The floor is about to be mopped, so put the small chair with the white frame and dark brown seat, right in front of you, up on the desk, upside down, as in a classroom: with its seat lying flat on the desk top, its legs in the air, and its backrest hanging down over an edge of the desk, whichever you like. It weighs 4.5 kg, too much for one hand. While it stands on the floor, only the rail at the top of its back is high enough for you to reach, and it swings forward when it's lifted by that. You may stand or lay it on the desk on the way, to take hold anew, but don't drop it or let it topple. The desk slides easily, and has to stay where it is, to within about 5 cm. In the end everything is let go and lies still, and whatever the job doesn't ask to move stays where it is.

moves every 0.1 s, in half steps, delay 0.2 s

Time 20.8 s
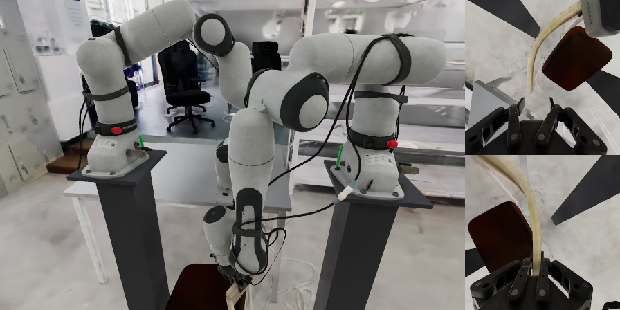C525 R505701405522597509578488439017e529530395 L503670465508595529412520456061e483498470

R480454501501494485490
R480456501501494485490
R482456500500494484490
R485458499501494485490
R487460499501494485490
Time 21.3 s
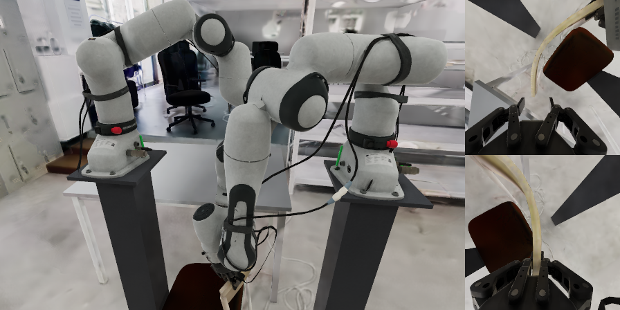C525 R501699406525596509578485439017e529530395 L503670465508595529412520456061e483498470

R489460498501496485490e489470513
R491462498501496485490e489470513
R495464497501496485490
R495464497499498488490
R495464497499498488490
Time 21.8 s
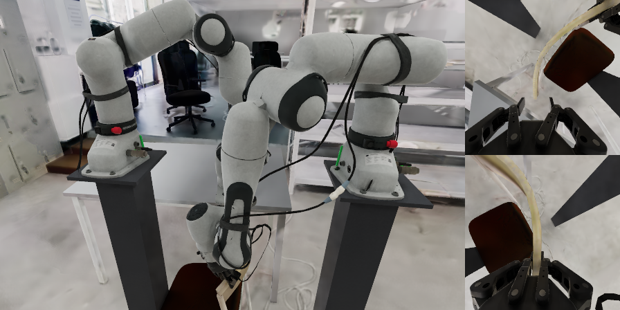C525 R499698406527596510579484440017e528530396 L503670465508595529412520456061e483498470

R495464497499498488490
R495464497499498488490
R495464495498498490490
R497466495498500492490
R498468492499500494490
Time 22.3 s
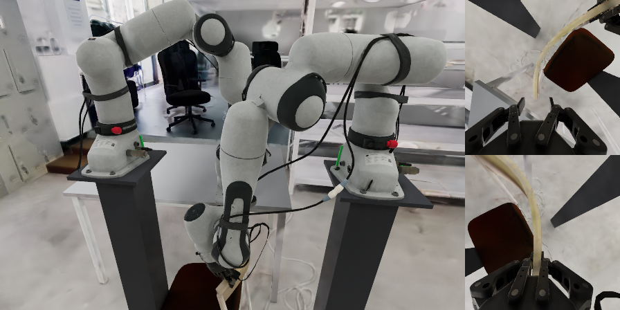C525 R498698407529595511579483441018e528529396 L503670465508595529412520456061e483498470

R498468492499500494490
R498468492499500494490
R502472489
R505474487
R507478486
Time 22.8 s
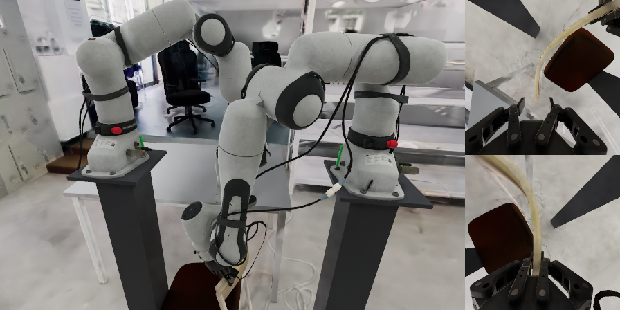C525 R497697408530595511579482441017e528529397 L503670465508595529412520456061e483498470

R509478486
R509478486
R509480486
R511480485
R511480485
R511480485
R511480485
R511480485
R511480485 L502522508
R511480485 L504544518500502502500
R511480485 L507570529501506504500
R511480485 L508590535499508506500
R511480485 L506580527499508506500
R513482487 L505578523497506507500
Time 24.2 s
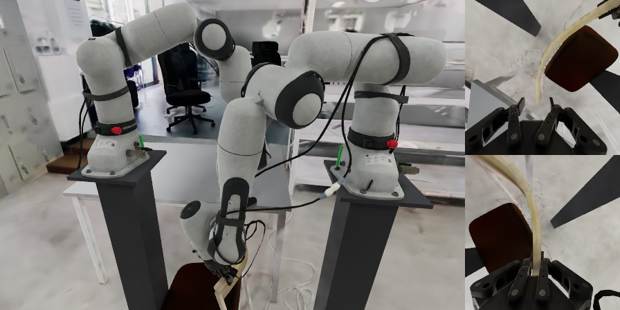C525 R496696408530595511579482441017e527528397 L503675468507595530412520457061e484504471

R516484490 L506570517497506505500
R516486490 L508562517497504505500
R519486492 L507544513
R519486492 L505538511
R519486492 L502532510
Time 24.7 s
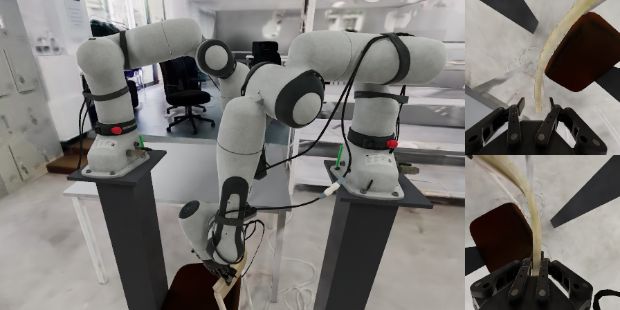C525 R496696407530595511579482441017e527528397 L504687472507595530410519460061e484515472

R519486492 L502530508
R519486492 L499526506
R519486492 L499526506
R519486492 L497526507
R519486492 L497524507
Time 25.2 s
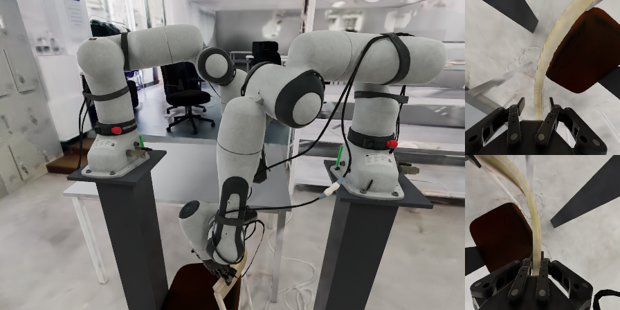C525 R496696407530595511579482441017e527528397 L505692473507595530410519460061e484520473

R519486492 L497522507
R519486492 L497520507
R519486492 L499514504
R519486492 L499510502
R519486492 L497506503
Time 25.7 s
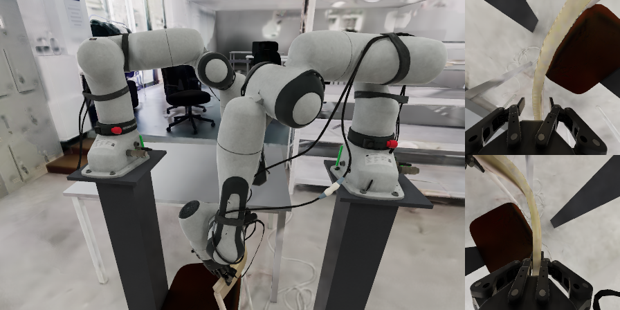C525 R496696407530595511579482441017e527528397 L505695474507595530410519460061e483523474

R519486492 L497504503
R519486492 L497504503
R519486492 L496504501
R519486492 L496504501
R519486492 L497502497
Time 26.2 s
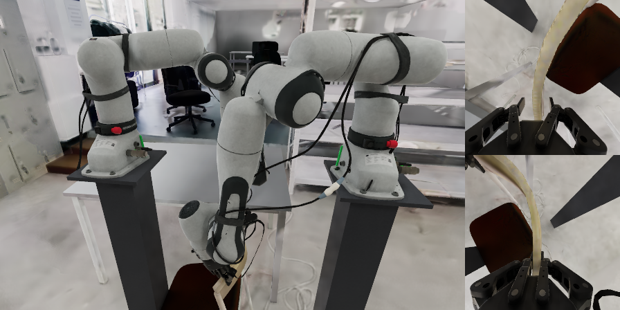C525 R496696407530595511579482441017e527528397 L505695475506595530410518460061e483524474

R519486492 L499502494
R519486492 L503500493
R519486492 L503500495
R519486492
R519486492
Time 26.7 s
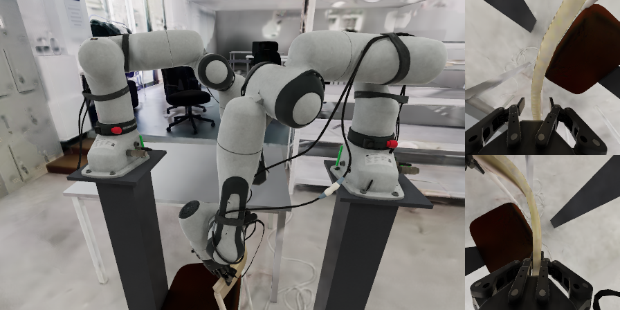C525 R496696407530595511579482441017e527528397 L505696474505596529410517460061e482524476

R519486492 L499500504
R519486492 L499500504
R519486492 L499500504502500500460
R519486492 L499500504502500500460
R519486492 L501498504502500500460
R519486492 L500498502502500500460
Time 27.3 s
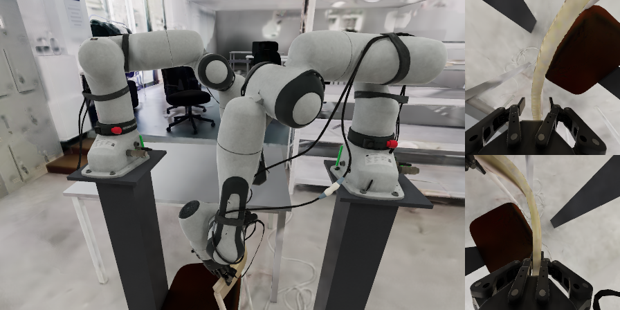C525 R496696407530595511579482441017e527528397 L505696474505596529410517460044e482525476

R519486492 L500498502500500500471
R517486492 L502498501501500498481
R517486492 L503498503501500498482
R517486492 L503498503501500498482
R517486492 L503498503
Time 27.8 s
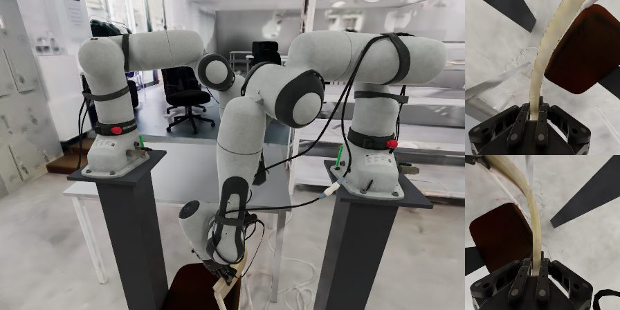C525 R496696407530595511579482441017e527528397 L504696474505596529410517460018e482525476

R517486492 L503498503
R517486492 L503498503
R517486492 L503498503
R517486492 L503498503
R517486492 L503498503
R517486492 L502498501
R517486492 L502498501
R517486492 L502496501
R517486492 L502496501
R517486492 L502496501
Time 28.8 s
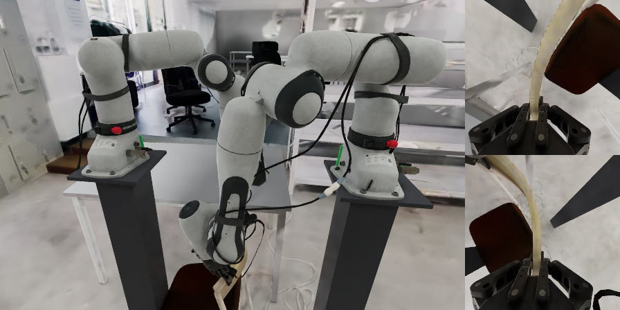C525 R496696407530595511579482441017e527528397 L504696474506595529410518460018e483525475

R517486492 L502498501
R517486492 L502498501
R517486492 L502498501
R517486492 L502498501
R517486492 L502498501
R517486492 L502498501
R515486492 L502494501
R513484493499502494490 L502490500499502496490
R511482493498500492490 L502486500
R507482496498500490490 L501482498499500494490
R505482497498500490490 L501478498499498494490
R503482497498500490490 L501476498498498492490
R507484496500500492490 L505476497
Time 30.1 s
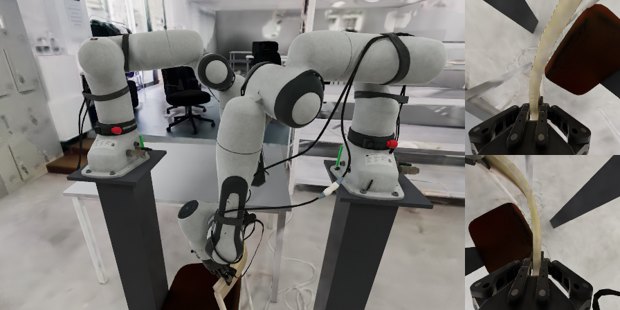C525 R496695407531594510579480441017e527528398 L504696474508595529411520460018e483524475

R510486498500500492490 L507478496
R512488497499500494490 L511480495
R514488497 L511482495
R514488497 L513482495
R514488497 L513482495
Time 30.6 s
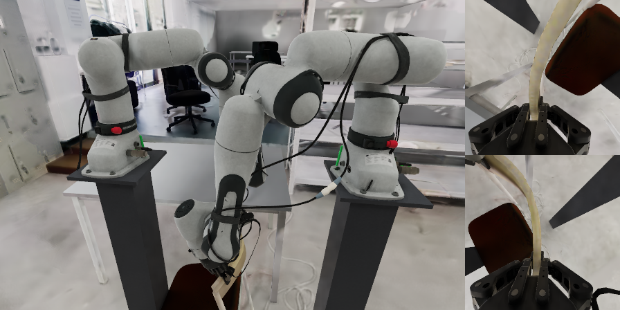C525 R495694407533594510578479442017e527528398 L503695474510595529411522460018e483523475

R514488497 L513482495
R514490497 L511482495
R512492497 L510484498
R510494500 L508488498
R510498500 L506490501
R508500500 L504492501
R506500501 L502494501
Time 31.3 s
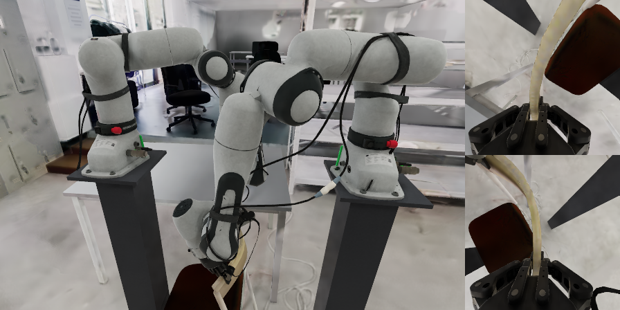C525 R496693407535593510578477441017e527527398 L504694474511595529411522459018e483522476

R504502501 L500496500
L498496500
R500504500 L496498499
R500504500 L496498499
R500504500 L496498499
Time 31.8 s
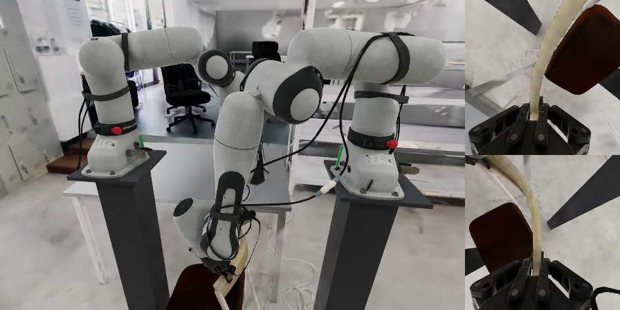C525 R497692407535593510578477441017e527526398 L505693474511595529412523459018e483522476

R500504500 L496498499
R500504500 L496498499
R500504500 L496498499
R500504500 L496498499
R500504500 L496498499
R502502500501500498490 L498496499500502500490
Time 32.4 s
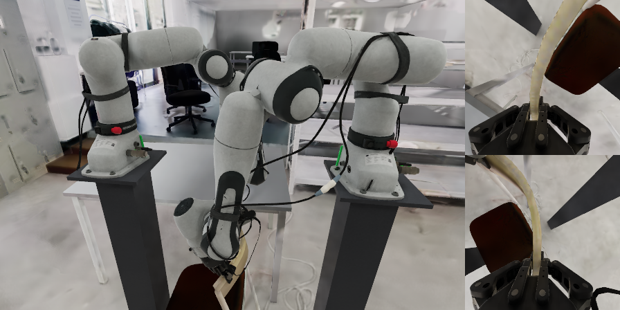C525 R496692407535593510578477442017e527526398 L505693474511595529412523459018e483521476

R502498500501500496490 L500492498499502496490
R504496499500500492490 L500490498501502494490
R506492499500500490490 L501488498500500492490
R508490498501500487490 L502486500500498492490
R508490498501500485490 L502484500500498492490
R506494501501502487490 L502488500501498494490
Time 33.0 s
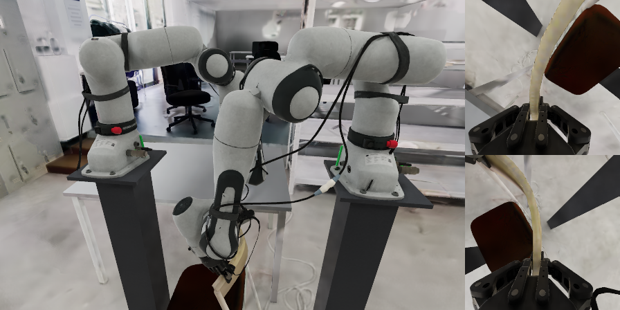C525 R496691406536593509578476442017e526525398 L505692473514595528412525460018e483521477

R504496501502502491490 L500492502
R505500503503502493490 L499496502
R505502503503500493490 L499496502
R505502503503500493490 L499498502
R505502503503500493490
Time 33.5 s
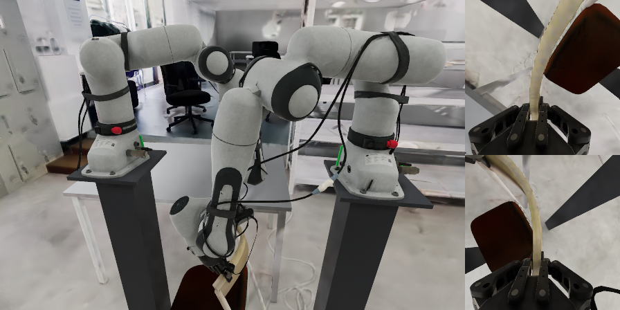C525 R496690406538592508577473442017e526525399 L505691473516595528412527460018e483519477

R503504503503502495490
R502504501
R500506502
R500508502
R499508502
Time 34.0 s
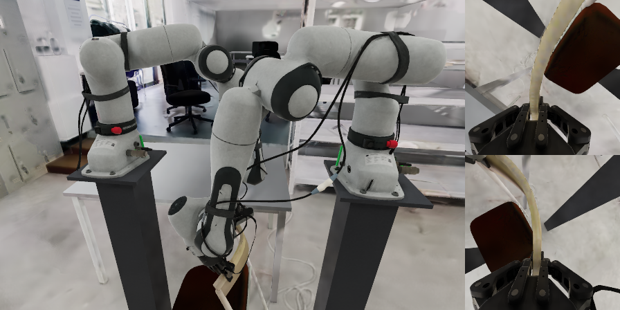C525 R497689406541591509577471443017e526525399 L505690473517594529413528459018e483519478

R499508502
R499508502
R500506502502500500490 L500500502500500498490
R500504502501500496490 L502498500499500494490
R500502502 L502496500498500492490
